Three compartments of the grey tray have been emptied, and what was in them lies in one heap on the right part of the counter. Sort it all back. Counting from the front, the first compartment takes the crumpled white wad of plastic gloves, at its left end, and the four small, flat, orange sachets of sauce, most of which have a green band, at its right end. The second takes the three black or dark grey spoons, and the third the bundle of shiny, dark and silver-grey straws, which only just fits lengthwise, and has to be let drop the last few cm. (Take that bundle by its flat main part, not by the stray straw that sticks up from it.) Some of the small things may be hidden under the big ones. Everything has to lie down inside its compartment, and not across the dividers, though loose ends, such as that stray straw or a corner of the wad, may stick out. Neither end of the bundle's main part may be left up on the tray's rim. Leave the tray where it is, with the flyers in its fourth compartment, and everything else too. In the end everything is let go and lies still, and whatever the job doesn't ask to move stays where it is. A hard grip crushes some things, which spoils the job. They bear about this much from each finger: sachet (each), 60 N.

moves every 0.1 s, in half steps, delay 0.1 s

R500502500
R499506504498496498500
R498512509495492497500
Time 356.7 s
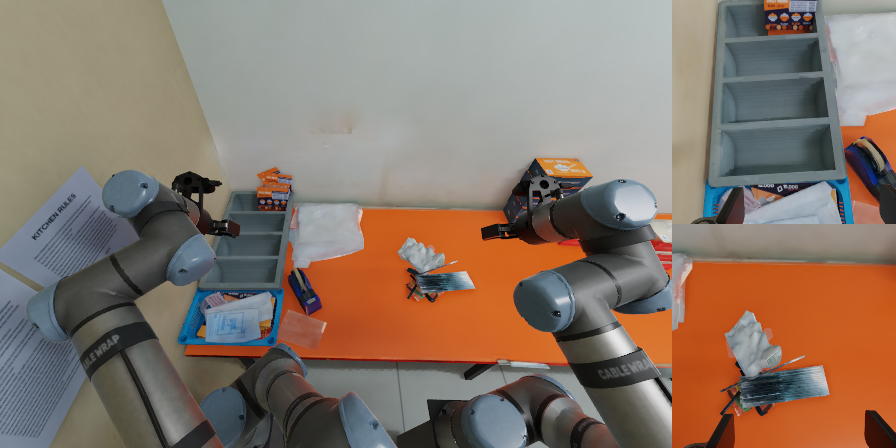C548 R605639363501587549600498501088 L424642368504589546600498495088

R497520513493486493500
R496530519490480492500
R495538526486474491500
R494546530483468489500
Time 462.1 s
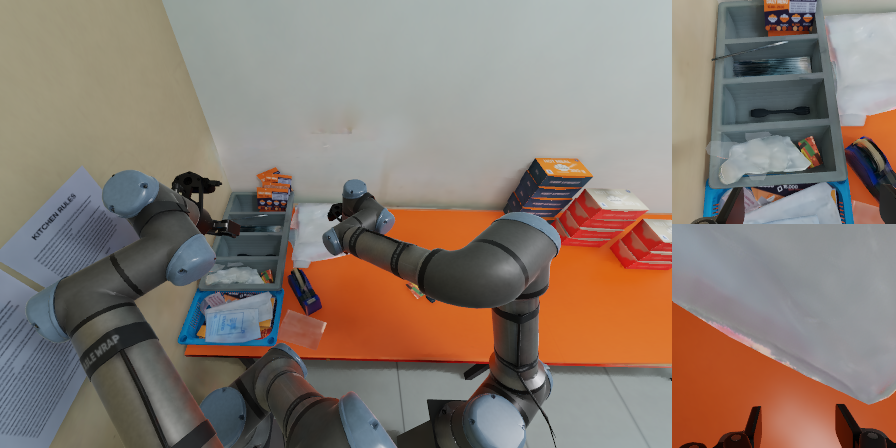C548 R518725416500600499571501571054 L424642368504589546600498495088

R754526456502456500500
R696520460502466502500
R690520449502466502500
R682520441500466502500
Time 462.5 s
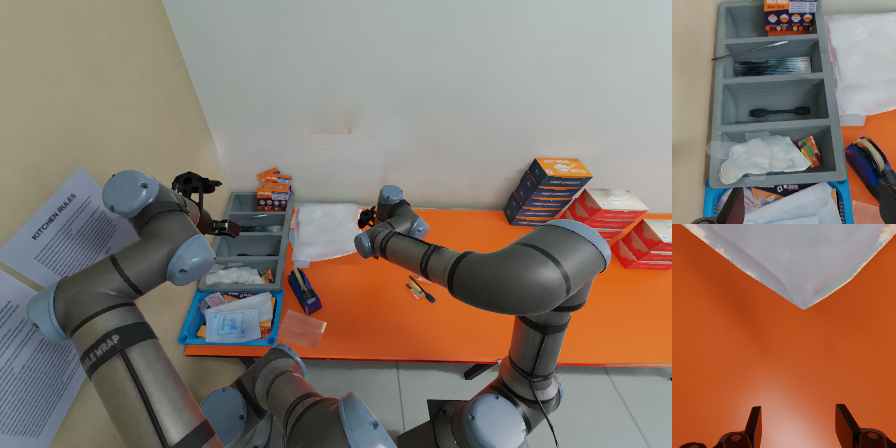C548 R546728412500600499558501581054 L424642368504589546600498495088

R686522430500466500500
R682524420500466500500
R669522417500468500500
R649520421500470500500
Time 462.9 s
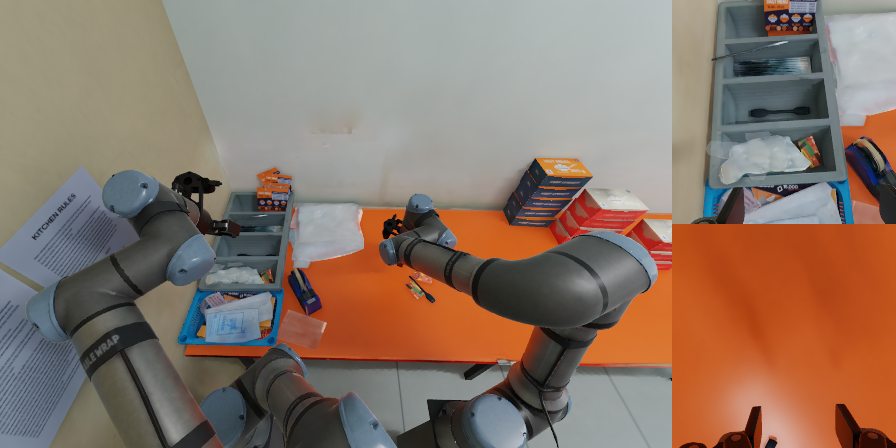C548 R568731404500600499546501589054 L424642368504589546600498495088

R626518427500474500500
R598514439500478500500
R570510455500484500500
R545506470502490500500
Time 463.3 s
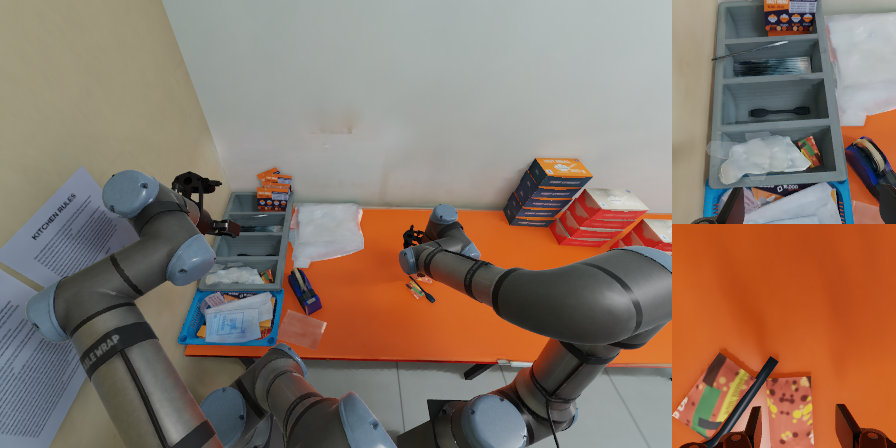C548 R584734395500600499536501593054 L424642368504589546600498495088

R525502483
R513500491
R505498495
R504498497
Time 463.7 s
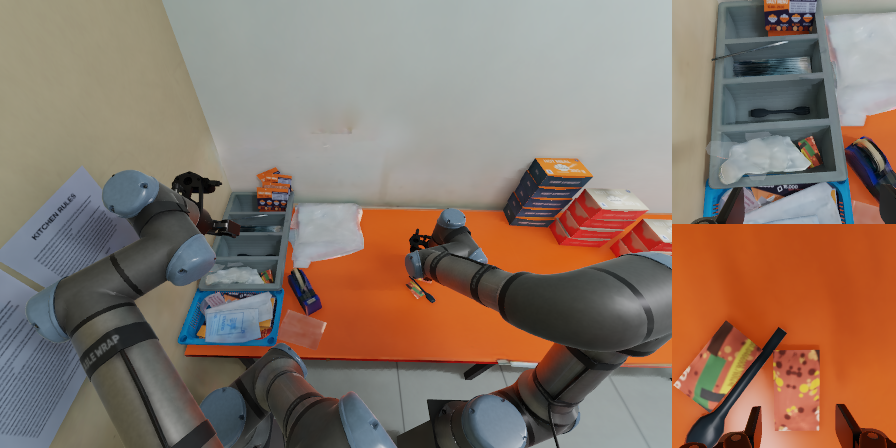C548 R588734393500600499533501595054 L424642368504589546600498495088

hold
hold
hold
hold
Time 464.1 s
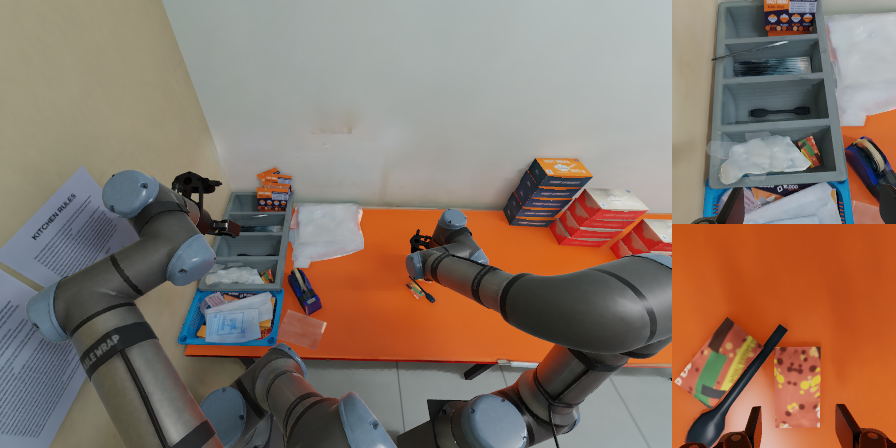C548 R588734392500600500532500595054 L424642368504589546600498495088

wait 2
R502512500
R504524501
R504526501
R506536499
R506540499
R504534499
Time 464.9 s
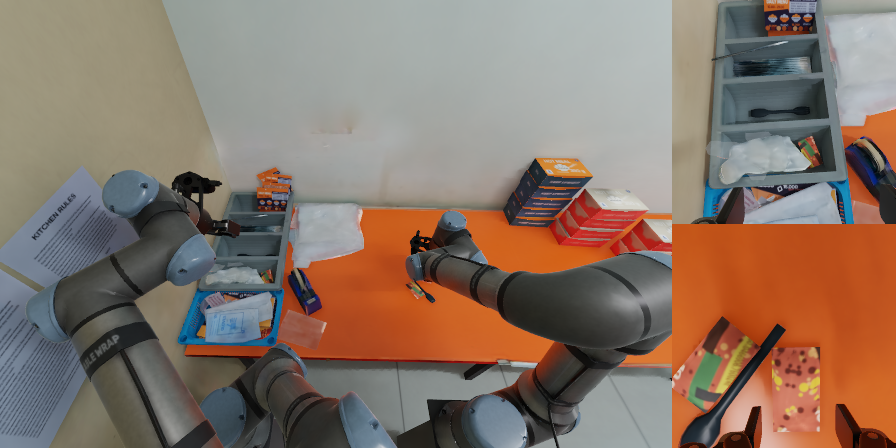C548 R589737393500600500533500595054 L424642368504589546600498495088

R504532497
R502528498
R502522498
R500518498
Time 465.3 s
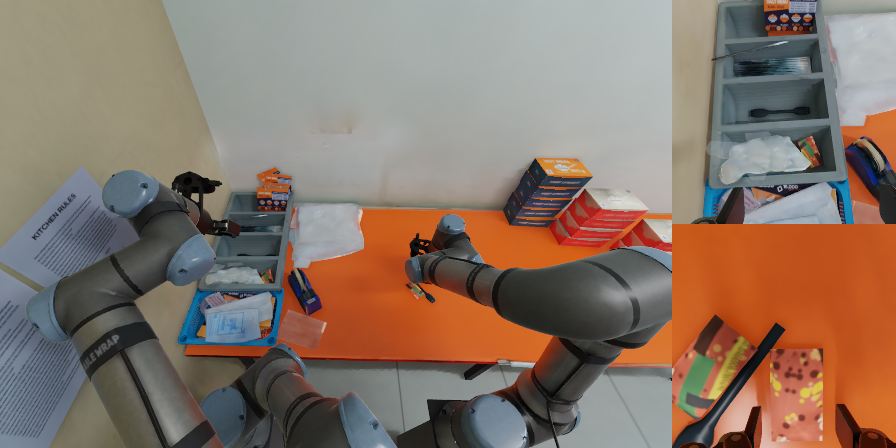C548 R589740393500600500533500595054 L424642368504589546600498495088

R500514498
R500510500
R500506500498500500460
R500504500498500500460
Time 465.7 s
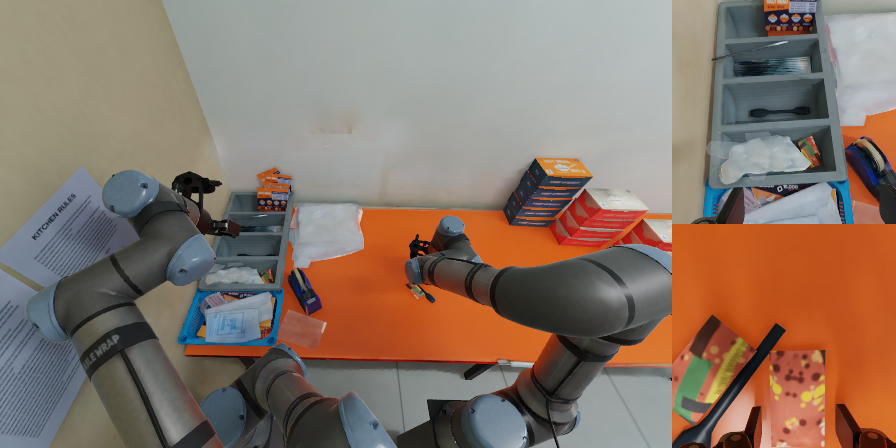C548 R589742393500600500533500595054 L424642368504589546600498495088

R500504500498500500460
R500502500
R500502500500500500460
R500502498500500500465
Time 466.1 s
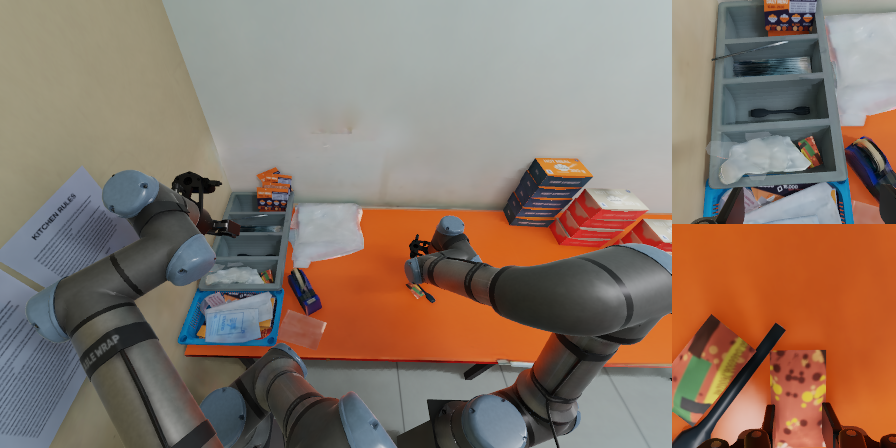C548 R589742393500600499533501595035 L424642368504589546600498495088

R500500498500500500466
R500500498500500500466
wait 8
R500488500
R500476500
R500464500
